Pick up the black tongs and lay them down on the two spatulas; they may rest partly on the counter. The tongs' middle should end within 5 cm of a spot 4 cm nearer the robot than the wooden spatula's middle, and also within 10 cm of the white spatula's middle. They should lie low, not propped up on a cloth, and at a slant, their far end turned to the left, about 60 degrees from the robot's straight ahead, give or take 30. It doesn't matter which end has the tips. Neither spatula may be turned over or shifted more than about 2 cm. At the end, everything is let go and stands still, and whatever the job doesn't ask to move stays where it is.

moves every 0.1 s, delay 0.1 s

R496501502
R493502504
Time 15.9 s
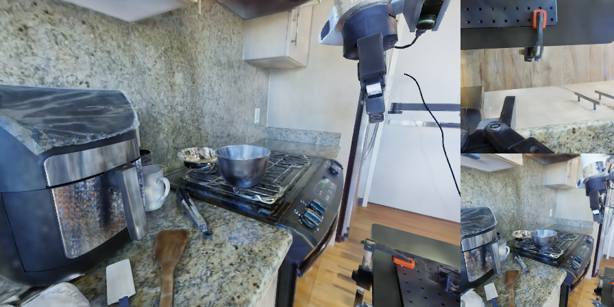C515 R559513331507594468441478422088e656431290

R482506511501501500494
R471509518502501501494
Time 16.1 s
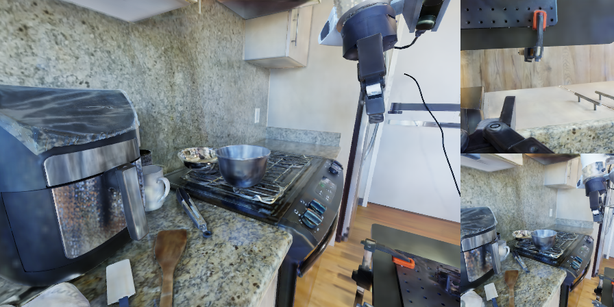C515 R559514332508594468441478422088e655431290

R455514526503503501493
R444518532505504501500
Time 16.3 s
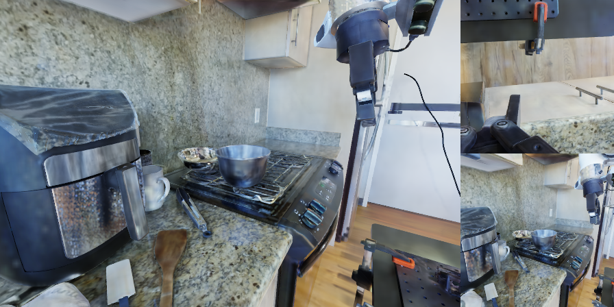C515 R557515333506595469440479423082e654430291

R432523537507507501495
R425528540509509502500
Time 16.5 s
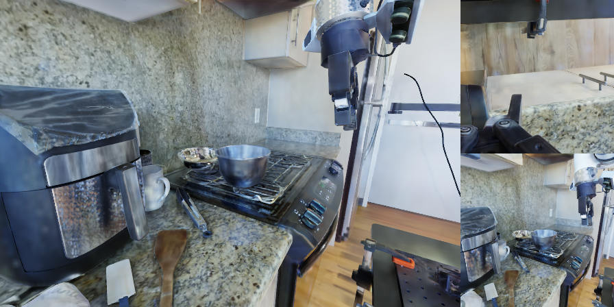C515 R551517337504596471440480423080e649427294

R421532541511511502494
R420535542512513503500
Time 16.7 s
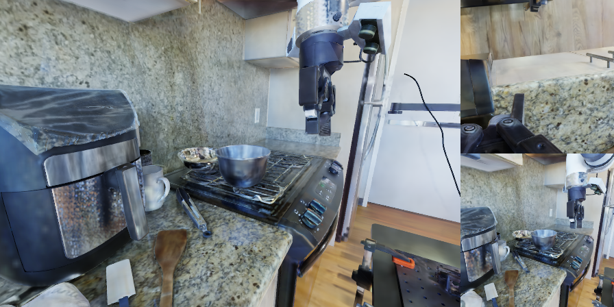C515 R539522344501597478436483425077e639423299

R421537542514514503495
R422539544515514504500
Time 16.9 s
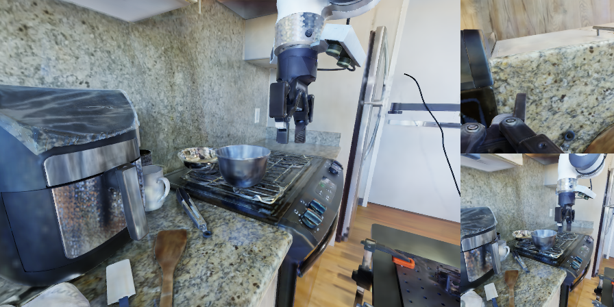C515 R528527349497599484432486428074e629420304

R425541546516515504495
R426542546517515504500
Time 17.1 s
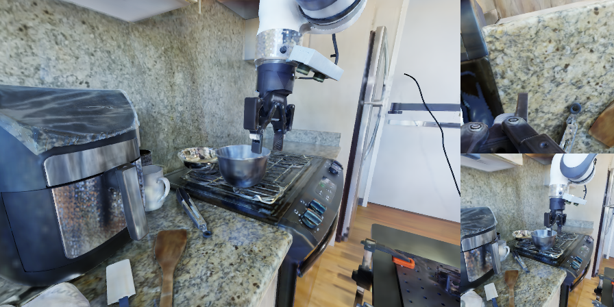C515 R517533355493599492428490432071e620420308

R427544547516515504495
R426546546515514504500
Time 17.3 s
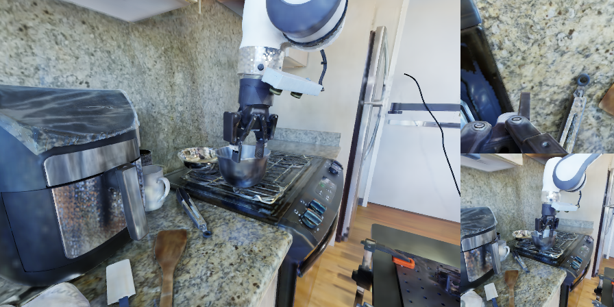C515 R510537359491600499424493435068e613420312

R427550545513513505500
R427553545512512505500
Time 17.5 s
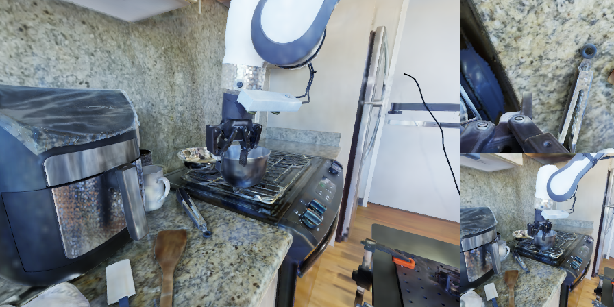C515 R498545367489599510419497441066e600422319

R433554543509509504500
R438555542506507503500
